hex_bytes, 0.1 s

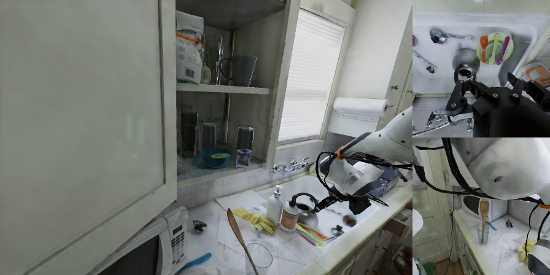R 623 567 751, -20 91 36, -87 0 -49, 88. Camera 825, 1 27 96, 100 -5 0

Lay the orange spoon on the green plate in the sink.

800800800800800800003
